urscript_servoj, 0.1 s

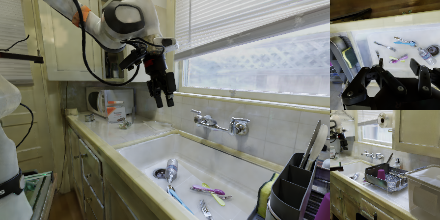R joints -6 -24 4 -141 -12 129 -1, 466 -50 466, 18 -19 -96, -7 98 -21, 62. Camera 217 -527 556, 45 87 -19, 89 -46 1
servoj([-0.1002, -0.4196, 0.0659, -2.4662, -0.2019, 2.2532, -0.0193])
rq_move(66)

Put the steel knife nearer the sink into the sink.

servoj([-0.1252, -0.3529, 0.0311, -2.4188, -0.2233, 2.3343, -0.0617])
rq_move(65)
